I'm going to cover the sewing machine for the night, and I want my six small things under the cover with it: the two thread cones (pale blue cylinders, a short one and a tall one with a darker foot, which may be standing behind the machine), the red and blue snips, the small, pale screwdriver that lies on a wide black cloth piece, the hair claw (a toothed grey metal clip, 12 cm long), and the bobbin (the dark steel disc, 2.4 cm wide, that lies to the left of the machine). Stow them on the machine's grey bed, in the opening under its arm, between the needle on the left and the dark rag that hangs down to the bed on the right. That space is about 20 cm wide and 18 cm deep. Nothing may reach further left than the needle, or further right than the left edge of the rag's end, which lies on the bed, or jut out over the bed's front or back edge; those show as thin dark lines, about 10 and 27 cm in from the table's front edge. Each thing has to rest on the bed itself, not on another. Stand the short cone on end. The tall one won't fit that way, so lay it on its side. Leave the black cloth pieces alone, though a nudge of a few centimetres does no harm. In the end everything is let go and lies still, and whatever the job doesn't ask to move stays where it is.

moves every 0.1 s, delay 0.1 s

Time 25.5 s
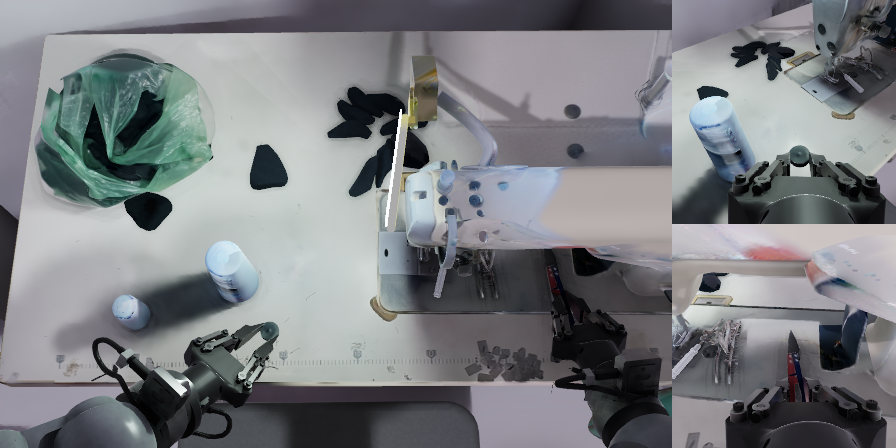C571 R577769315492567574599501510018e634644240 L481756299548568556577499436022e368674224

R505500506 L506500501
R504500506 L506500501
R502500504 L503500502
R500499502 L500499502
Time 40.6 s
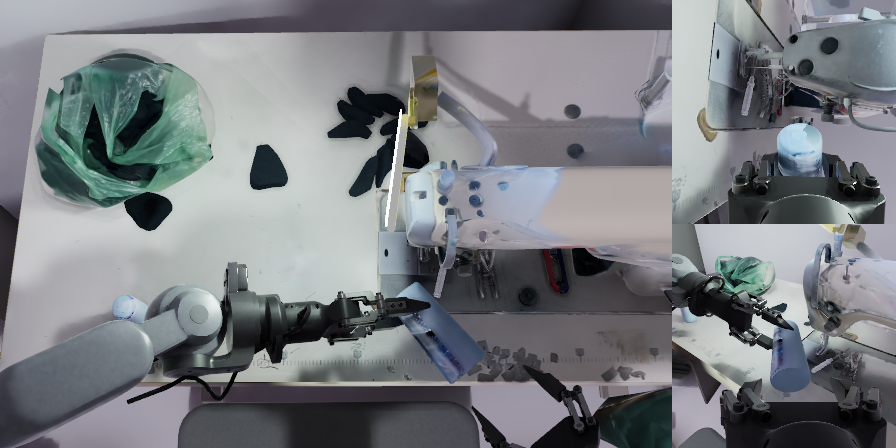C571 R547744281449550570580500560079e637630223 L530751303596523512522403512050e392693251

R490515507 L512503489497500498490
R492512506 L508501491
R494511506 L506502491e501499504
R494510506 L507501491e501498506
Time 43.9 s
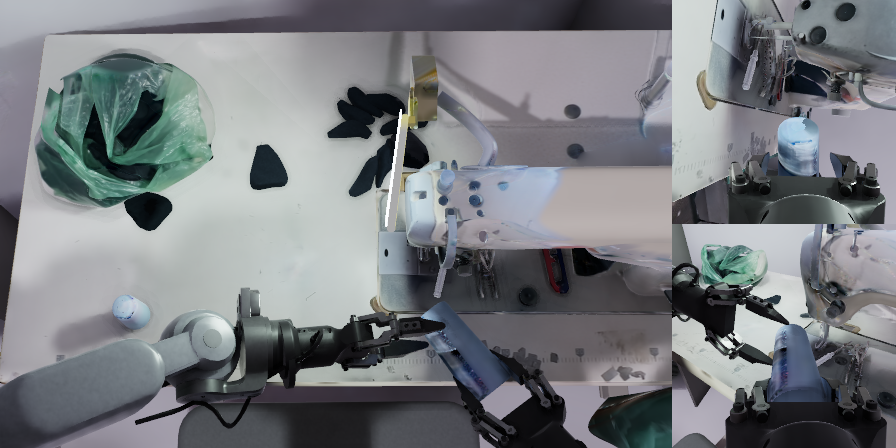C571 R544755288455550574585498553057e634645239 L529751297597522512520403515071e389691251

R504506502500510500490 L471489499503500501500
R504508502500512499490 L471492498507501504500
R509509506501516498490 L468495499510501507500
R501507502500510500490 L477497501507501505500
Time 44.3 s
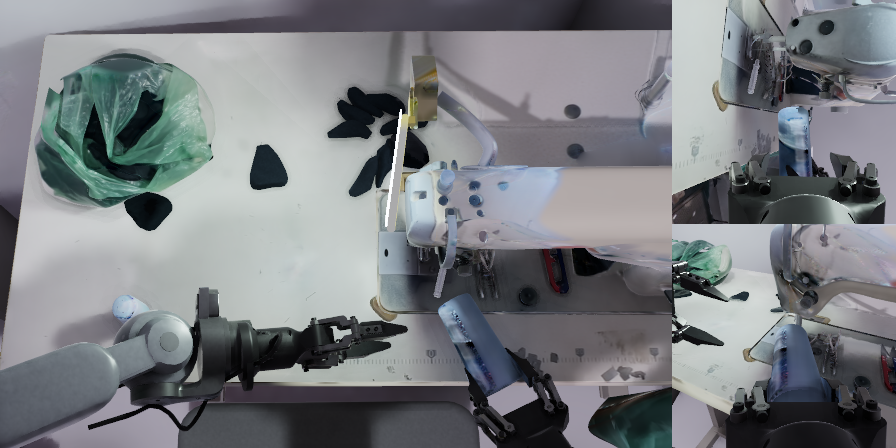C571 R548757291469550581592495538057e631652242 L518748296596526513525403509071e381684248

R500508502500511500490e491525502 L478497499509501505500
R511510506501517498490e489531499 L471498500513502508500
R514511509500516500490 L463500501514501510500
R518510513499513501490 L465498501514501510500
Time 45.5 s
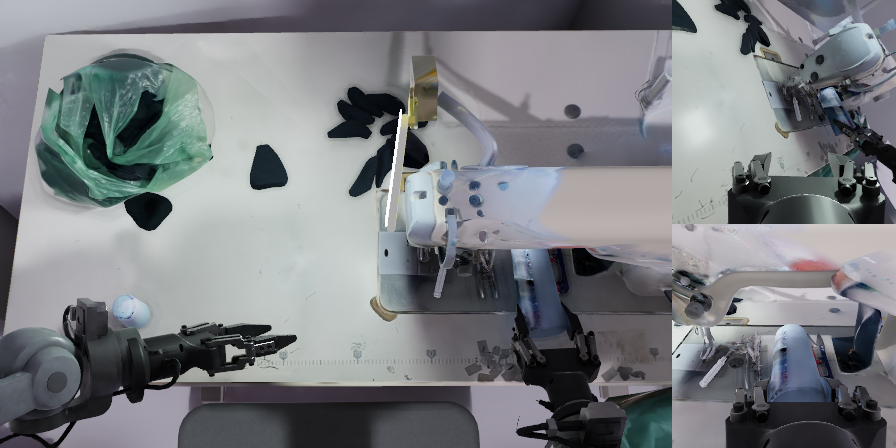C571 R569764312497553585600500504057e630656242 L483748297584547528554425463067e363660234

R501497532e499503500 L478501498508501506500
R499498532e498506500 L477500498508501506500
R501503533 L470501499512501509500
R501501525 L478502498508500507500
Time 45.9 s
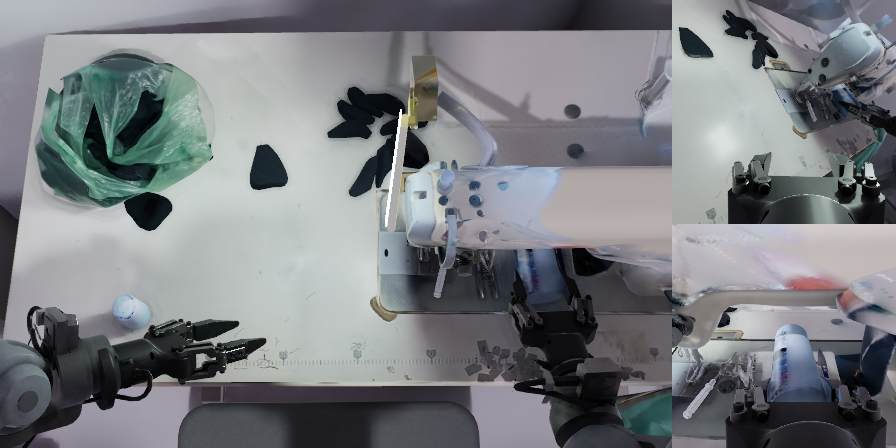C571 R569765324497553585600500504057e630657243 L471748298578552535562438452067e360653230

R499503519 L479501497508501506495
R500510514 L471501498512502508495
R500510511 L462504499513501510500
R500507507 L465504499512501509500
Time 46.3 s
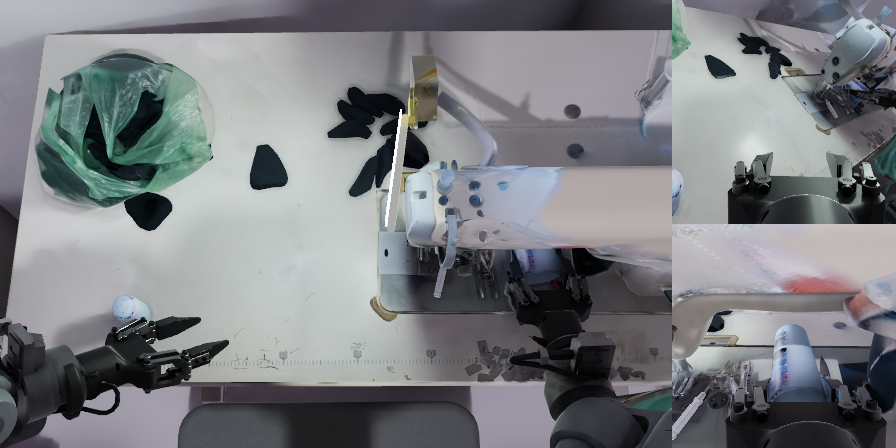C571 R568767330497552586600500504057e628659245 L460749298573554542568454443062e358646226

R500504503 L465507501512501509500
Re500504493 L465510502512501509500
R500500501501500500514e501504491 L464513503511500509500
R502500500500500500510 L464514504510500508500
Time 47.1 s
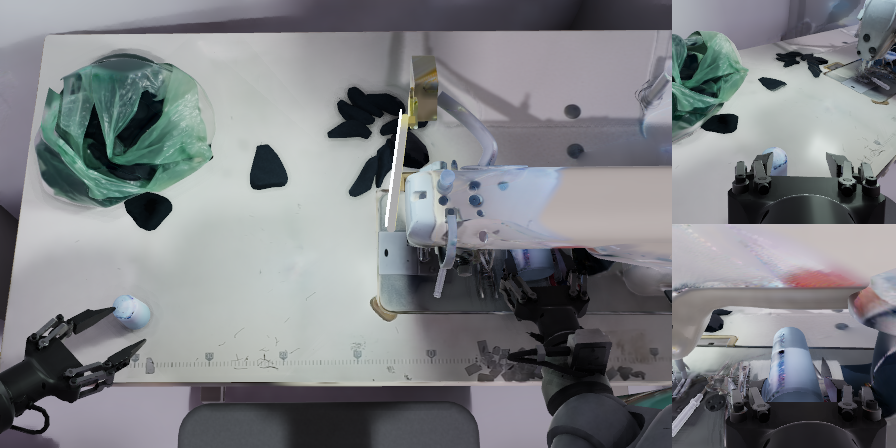C571 R568768330497551586600500504066e628660243 L432756301561553559573493431062e356640223

R501485477 L478510501505500505500
R502481470 L492505499
R502482471 L500501498
R506482472498498500500 L500501498
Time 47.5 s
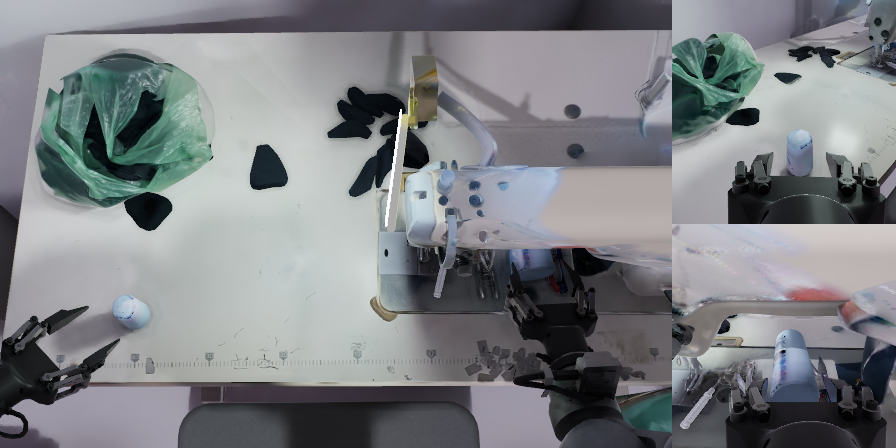C571 R568761321497551586600500504066e631655239 L426758302558553562573500431062e356640222

R509480471497495500500e513467474 L500501498
R512479472498495499500e512465474 L500501498
R518479474497493498500
R519479475496490498500
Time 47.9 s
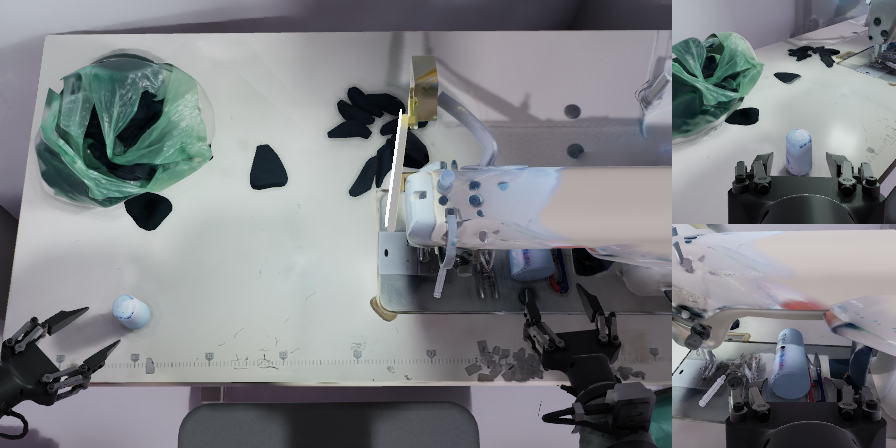C571 R570753310488553584599501513066e635642230 L426759302558553561573499431062e356640222

R525480477496491497500
R523482481497492498500
R519484485497493498500
R517486488498494498500
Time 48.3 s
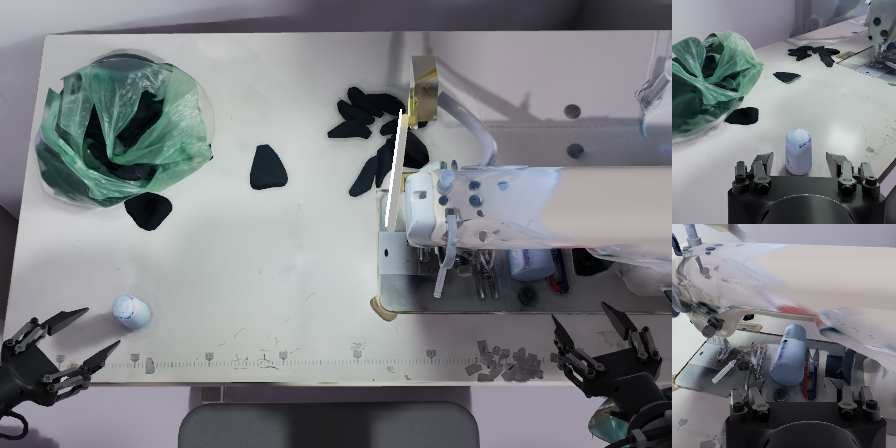C571 R577747302479558578597501526066e637626221 L426759301558553561573499431062e356640222

R512488491499495498500
R511491493499496498500
R507493495499497499500
R506494496499498499500
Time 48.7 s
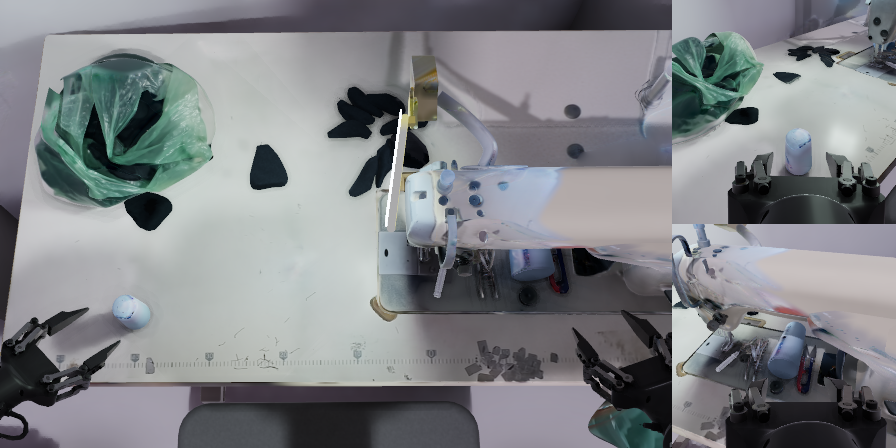C571 R581743299475560576595500532066e636617217 L426759301558553561573499431062e356640222

R504495496499497499500
R504496496499497499500
R506496496
R506496496499498499500
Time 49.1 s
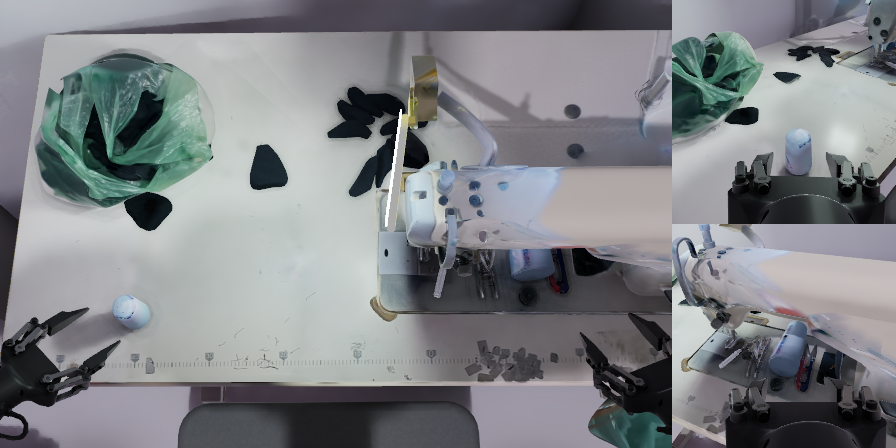C571 R582741298473561575594500534066e635614215 L426759301558553561573499431062e356640222

R504497497 Le500503496
R503498499 Le500503496
Re499500495
Re500501495
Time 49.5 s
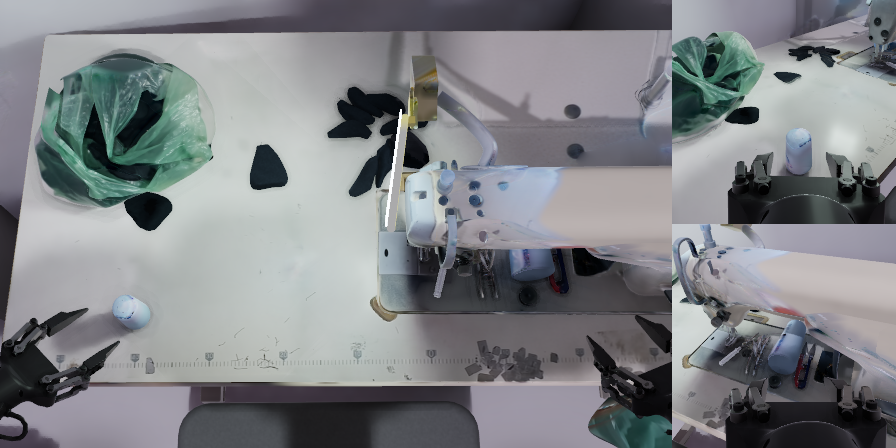C571 R583741297472561574593500536066e635611214 L426759301558553561573499431062e356640221

hold
hold
hold
hold
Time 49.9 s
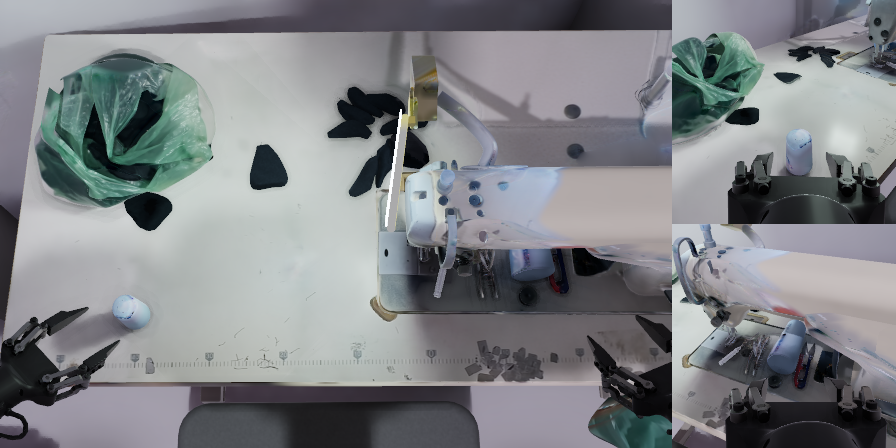C571 R583740297472561574593499536066e635612213 L426759301558553561573499431062e356640221

hold
hold
hold
L503503503
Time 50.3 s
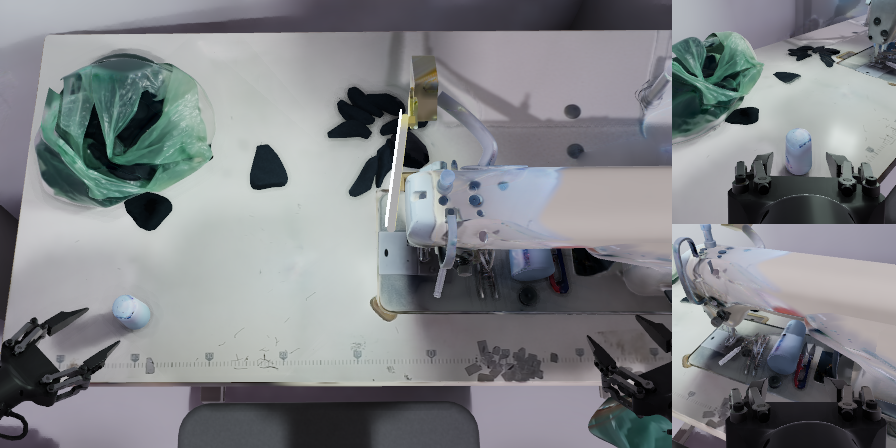C571 R583740297472561574593499536066e635612213 L426759301558553561573499431062e356641221

L506505506
L510508511
L511510516
L512509517
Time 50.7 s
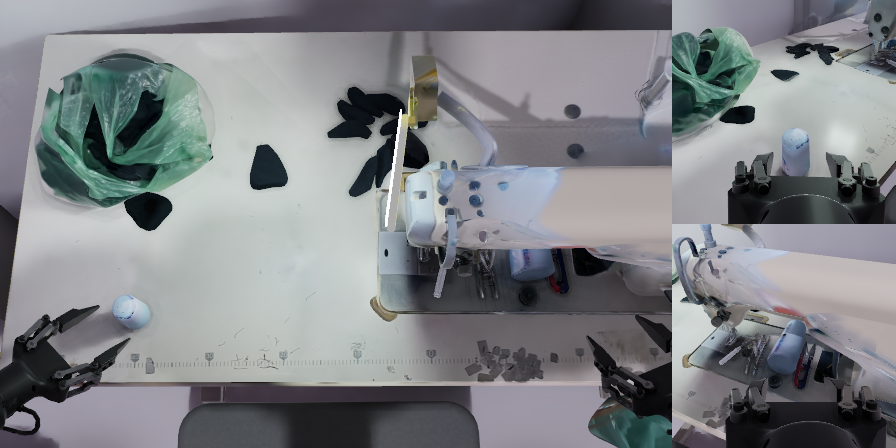C571 R583740297472561574593499536066e635612213 L430762303559553561572499431062e357644222

L510509516
L506506512
L503503509
L500501506501500501460
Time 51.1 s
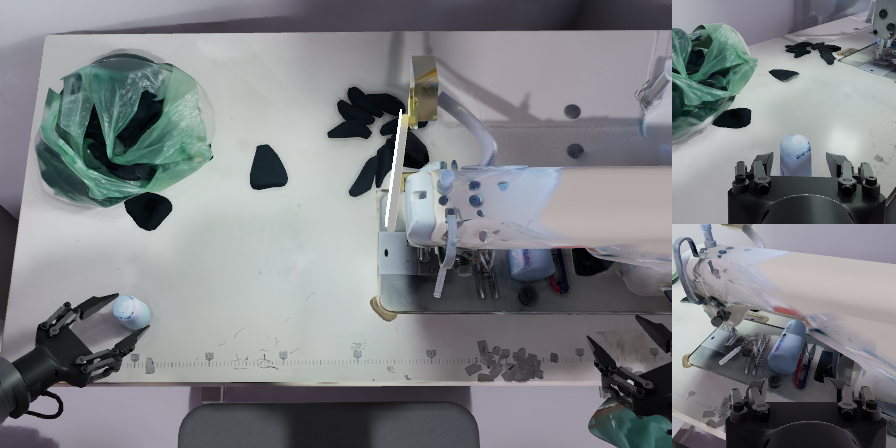C571 R583740297472561574593499536066e635612213 L434765308559553561572499431062e358651224

L499499504501500501460
L498499503501500501460
L499499503500500500465
L499499502500499500465
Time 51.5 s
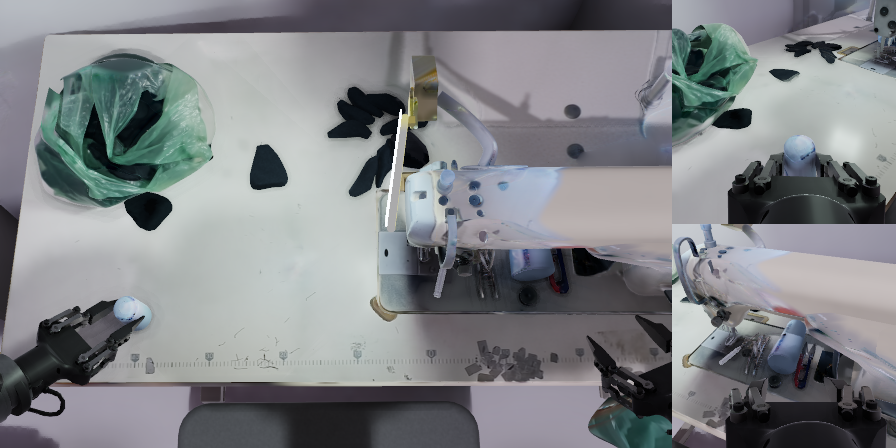C571 R583740297472561574593499536066e635612213 L434765309559554561572500431035e359651224

L498499503500499500465
L505495500
L510490499
L522484498
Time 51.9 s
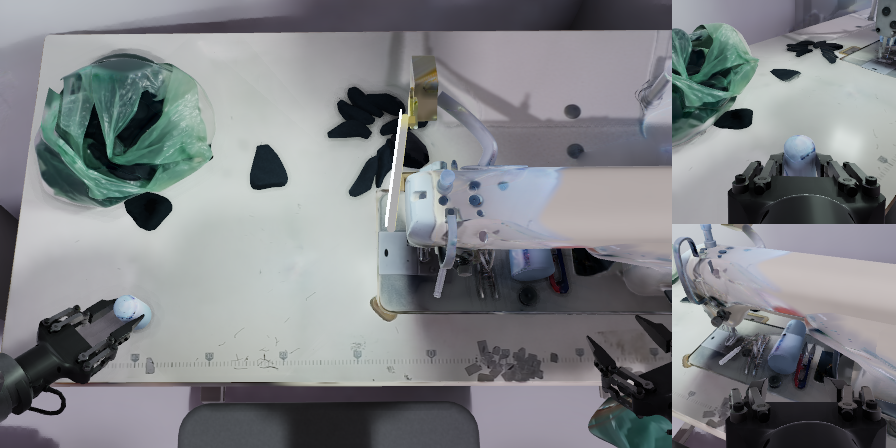C571 R583740297472561574593499536066e635612213 L435764309558554561573499431035e358651224

L531482497
L530484497
L531488498501501499490
L534492498
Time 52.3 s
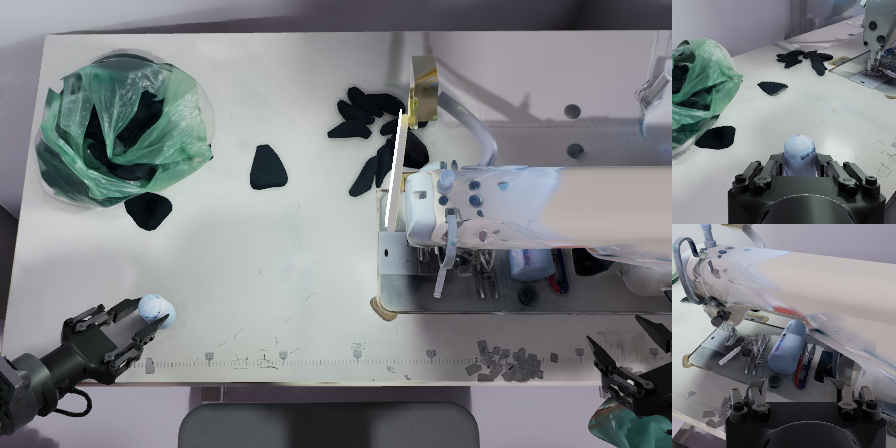C571 R583740297472561574593499536066e635612213 L445759308558554561573500431035e359651225

L541491497500502499490
L540492497
L540493498e507521500
L540494497e508524499
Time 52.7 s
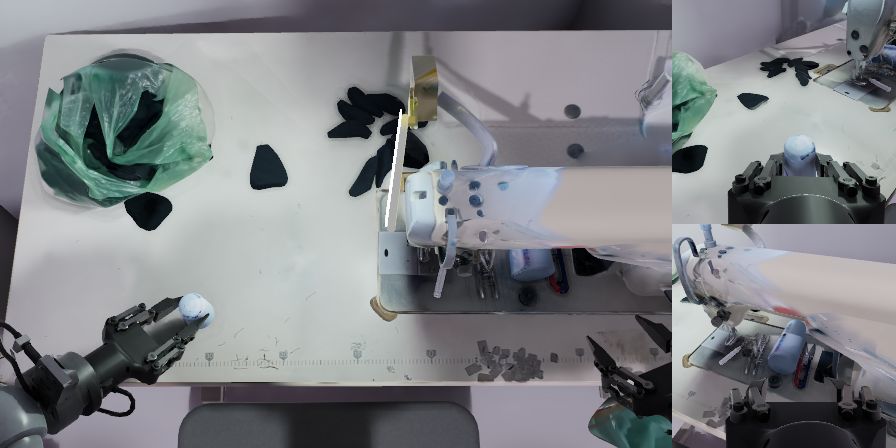C571 R583740297472561574593499536066e635612213 L461757308559554560572500430035e360657226

L525496497500501499490
L525497497
L530499498
L541496497
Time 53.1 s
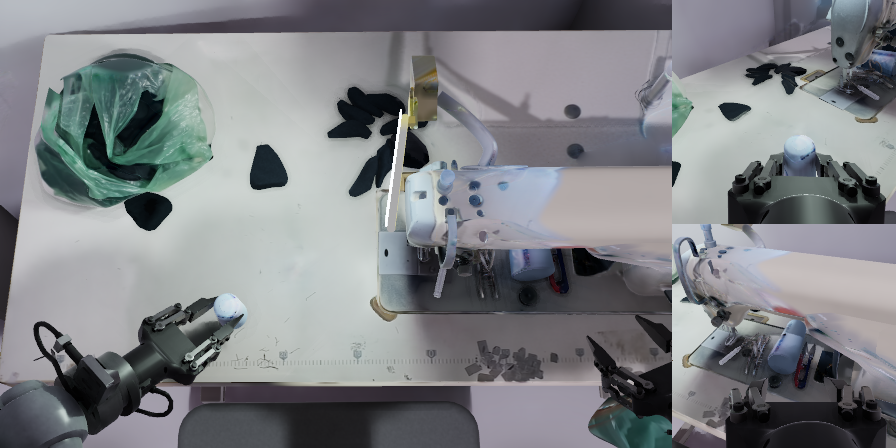C571 R583740297472561574593499536066e635612213 L470756307559554560571500430035e363663226

L526497498
L525498498500501499490
L530500499
L539499499
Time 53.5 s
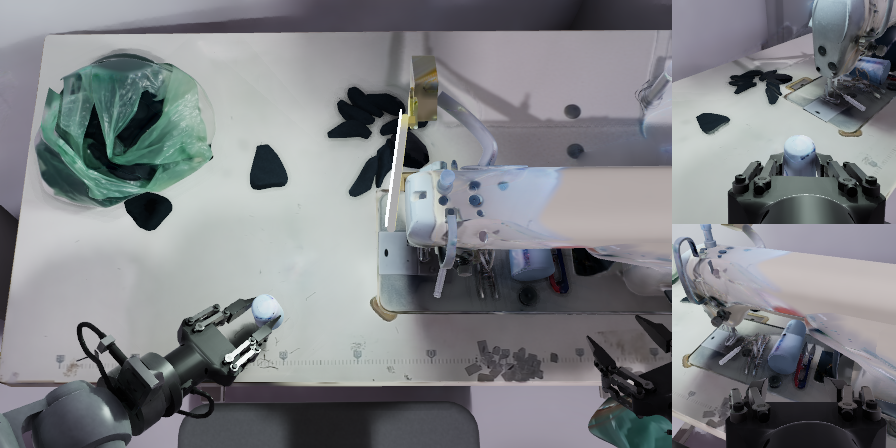C571 R583740297472561574593499536066e635612213 L484756307560554560571500429035e368672229

L525498499
L525498499501501500490e513519499
L530501499e518525500
L539500497
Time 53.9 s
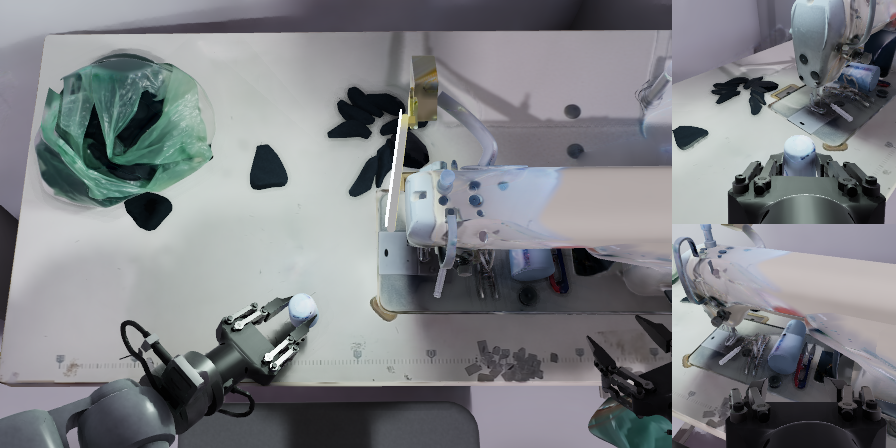C571 R583740297472561574593499536066e635612213 L496755307560553559570501429035e373681231

L522501499
L523501498499501499490
L529501500
L539499499
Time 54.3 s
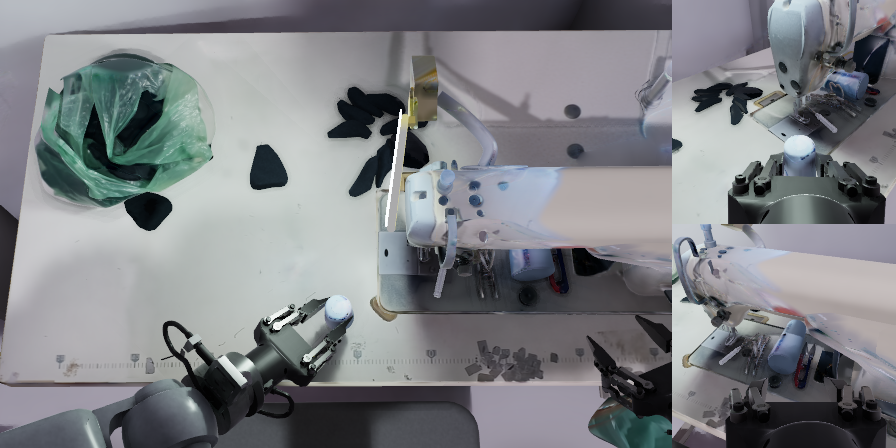C571 R583740297472561574593499536066e635612213 L507756306561553559570499428035e381689232

L523500499
L519501499e516514498
L520502500501501501490e518515498
L523500498
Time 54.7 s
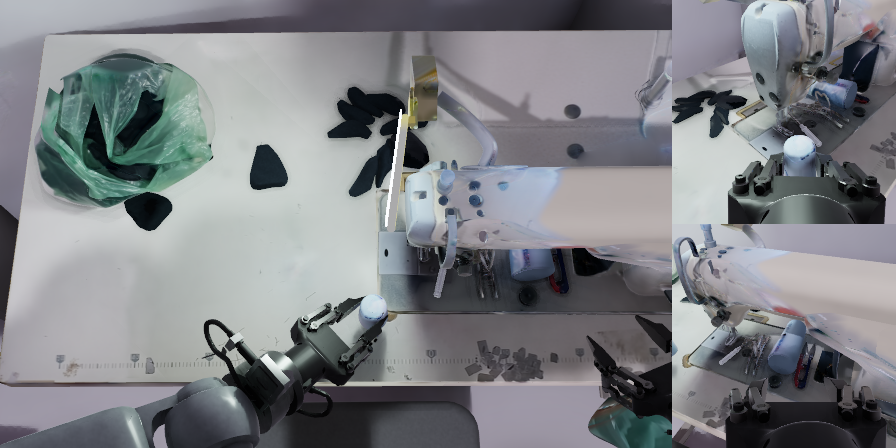C571 R583740297472561574593499536066e635612213 L516756306561553559569500428035e387695234

L517502499
L514502500
L511501499
L508500500
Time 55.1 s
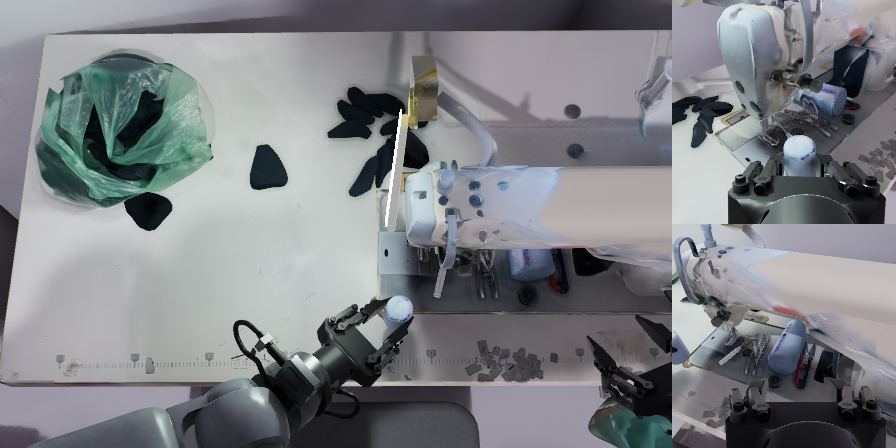C571 R583740297472561574593499536066e635612213 L523756306561553558569500428035e394700235

L507500500
L508500500
L508501500
L508500500
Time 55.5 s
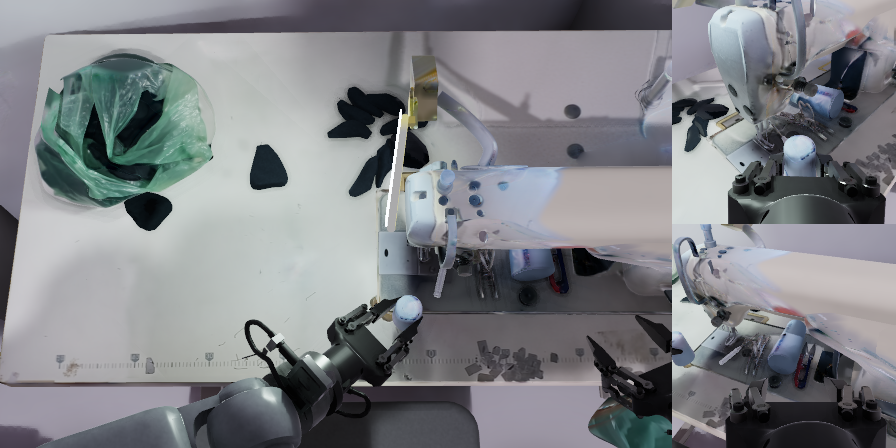C571 R583740297472561574593499536066e635612213 L526756306561553558569500428035e396701235

L505501500
L502500500
hold
hold
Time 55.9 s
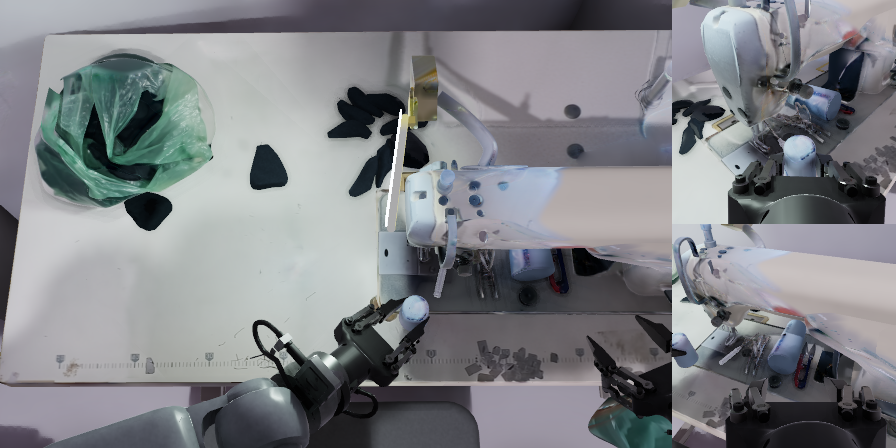C571 R583740297472561574593499536066e635612213 L527756306561553558569500428035e398702236

hold
L506501503
L511503505
L521505510
L528509514
L521506511
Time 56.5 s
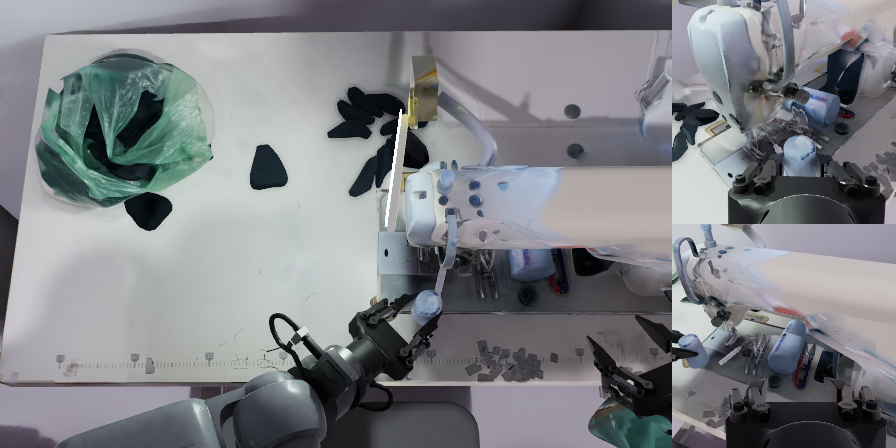C571 R583740297472561574593499536066e635612213 L535758310562553558569500428035e404705238

L518509512
L524513515499501500490
L523514514
L513516512
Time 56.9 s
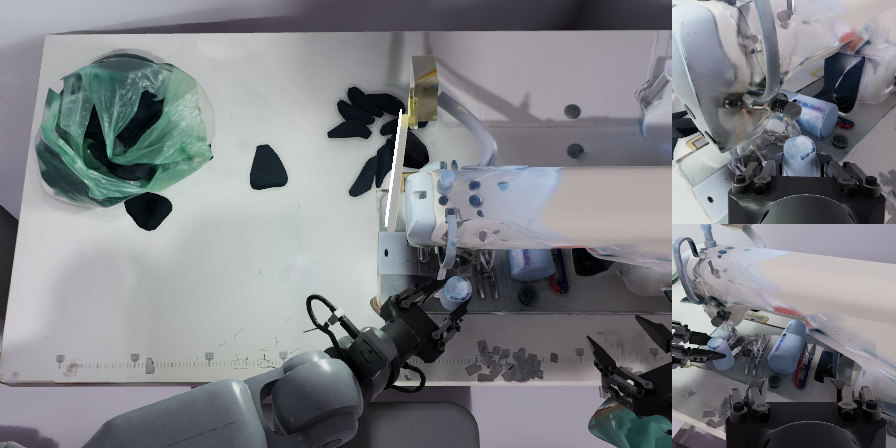C571 R583740297472561574593499536066e635612213 L543761315562553558568500427035e412708242

L506514506
L503508503
L501503501
L501501500
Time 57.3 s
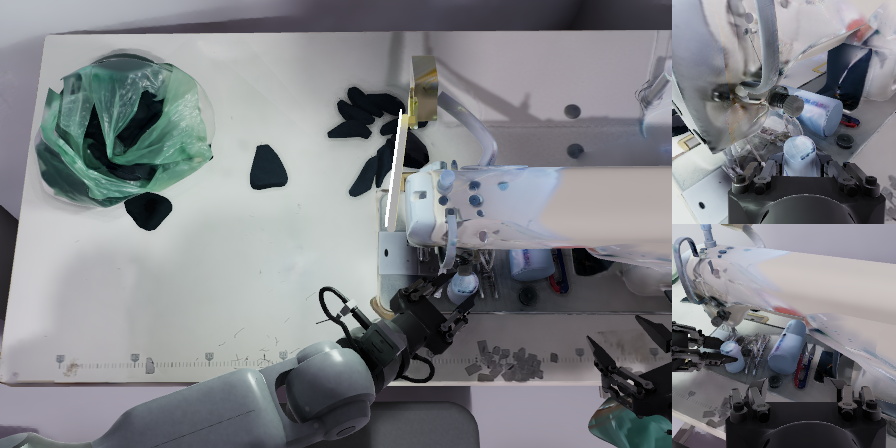C571 R583740297472561574593499536066e635612213 L545765317562554558568500427035e416709244

L502500500501500500515
L502500500501500500515e499498505
L501500499500500500514e499498505
L500500500500500500505
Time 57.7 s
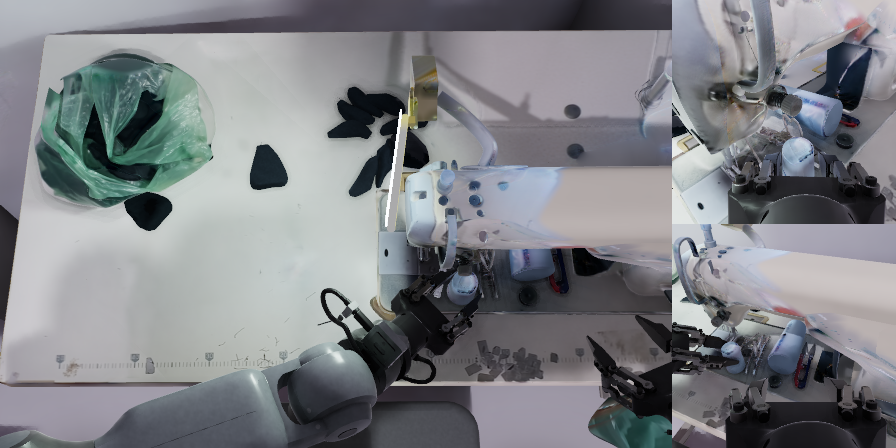C571 R583740297472561574593499536066e635612213 L545765317562553558568500427047e416709245

hold
hold
hold
hold
hold
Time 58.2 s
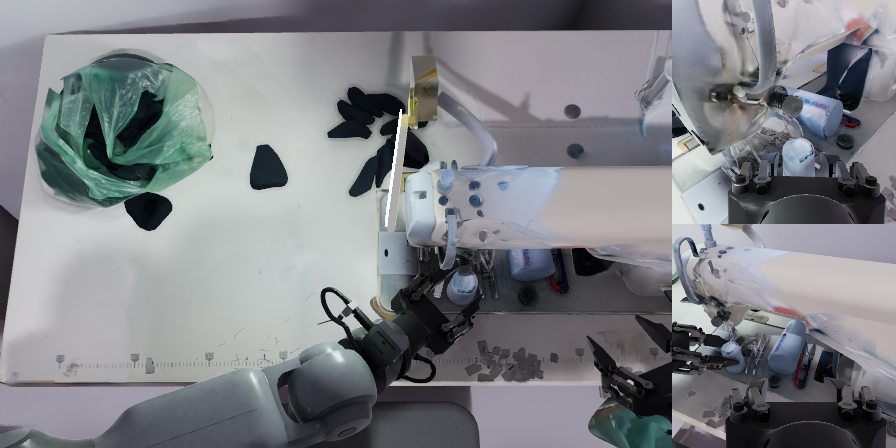C571 R583740297472561574593499536066e635612213 L545765317562553558568500427049e415708245

hold
L497494497
L494489494
L487479486
L482471480499501499500
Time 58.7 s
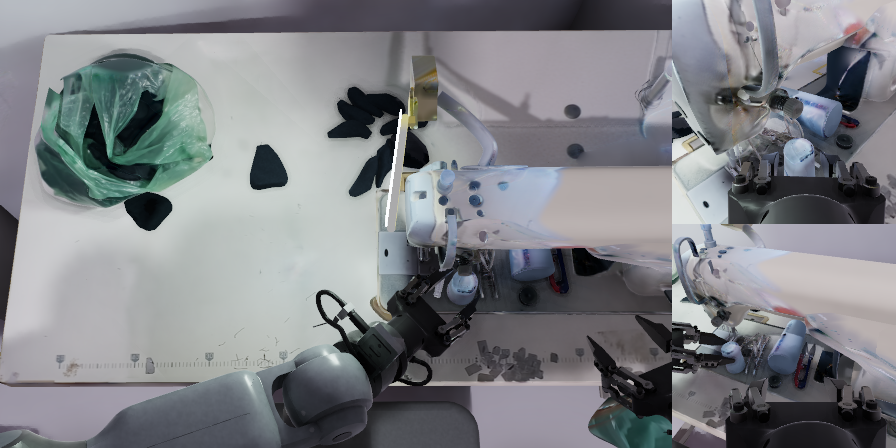C571 R583740297472561574593499536066e635612213 L543763316561553558569501427049e413707244

L478467475499502499500
L477466472500503499500
L477470469500504500500
L478473469500504500500
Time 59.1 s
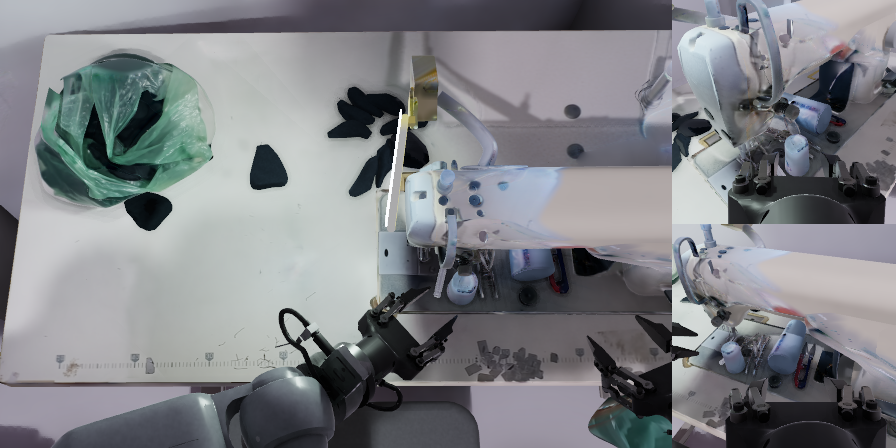C571 R583740297472561574593499536066e635612213 L532750304563554556566501425049e400702240

L485480476499503499500
L490487482499503499500e483487502
L496493491e491492506
L499496498
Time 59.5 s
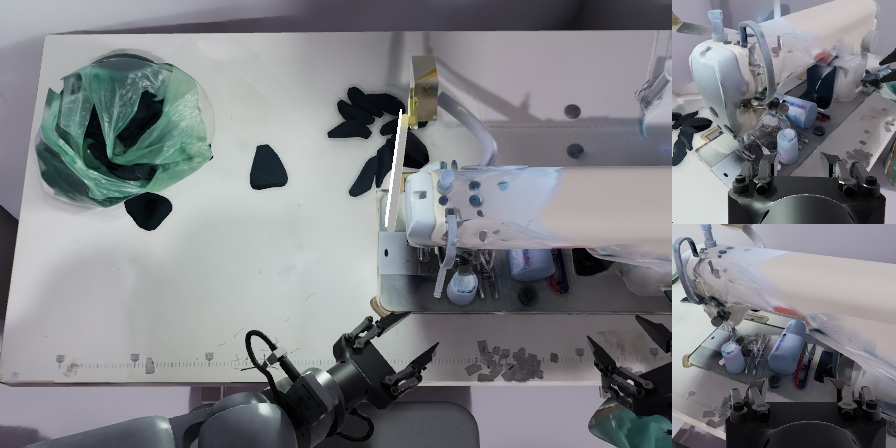C571 R583740297472561574593499536066e635612213 L527745297565554553563500423049e392698237

L502498500
hold
hold
hold
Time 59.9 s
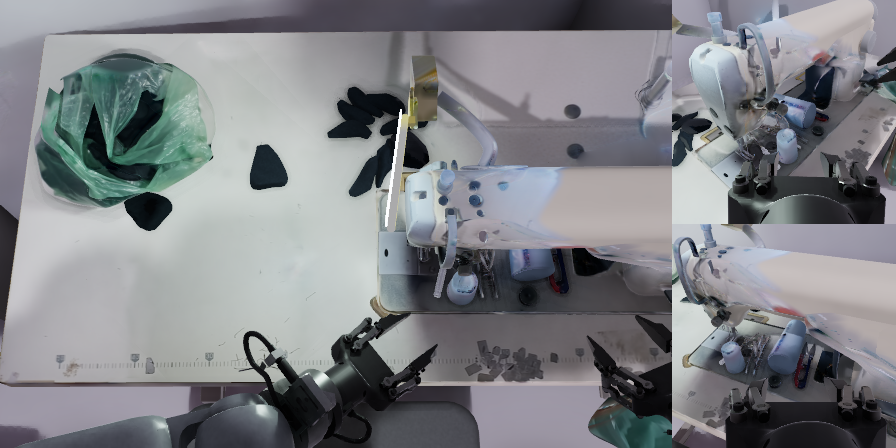C571 R583740297472561574593499536066e635612213 L527744297566554553563500422049e391697238

hold
hold
hold
hold
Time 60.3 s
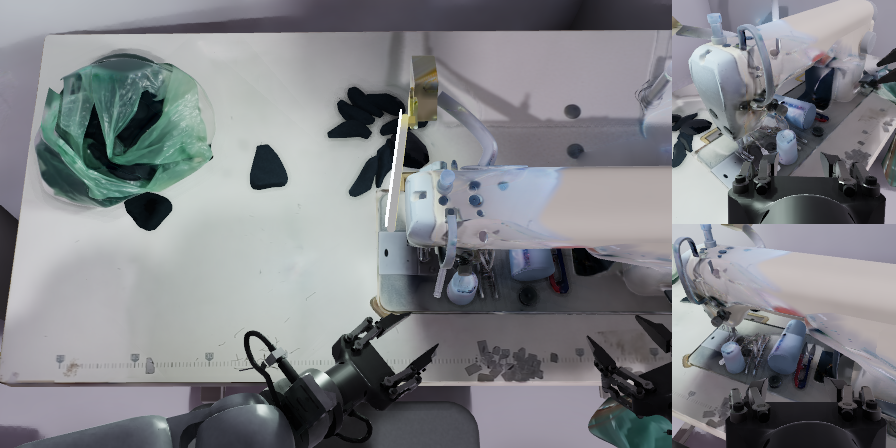C571 R583740297472561574593499536066e635612213 L527744297566554553563499422049e391697238

hold
hold
hold
hold
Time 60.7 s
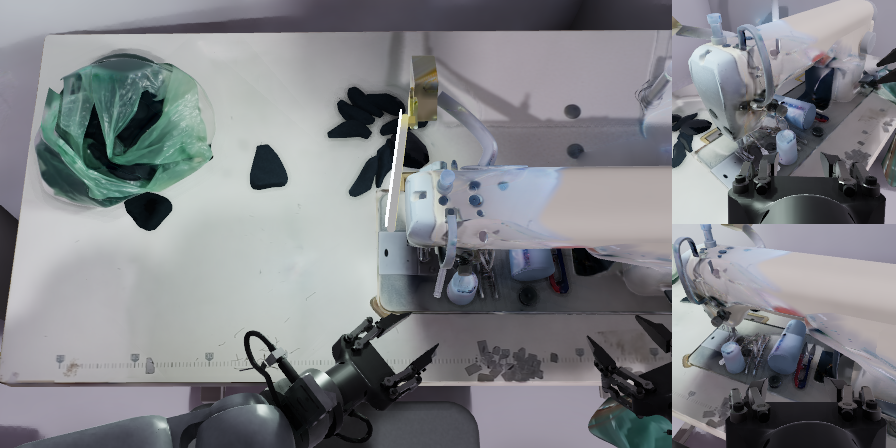C571 R583740297472561574593499536066e635612213 L528744297566554553563499422049e391697238

hold
hold
hold
hold
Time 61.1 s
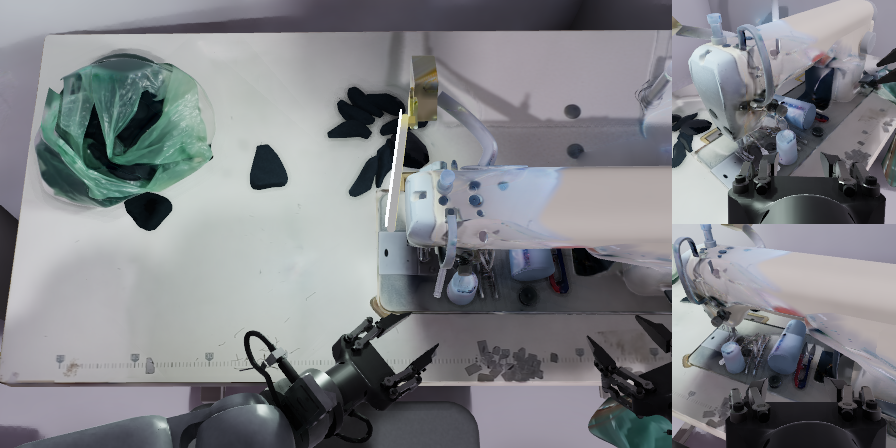C571 R583740297472561574593499536066e635612213 L528744297566554553563499422049e391697238

done
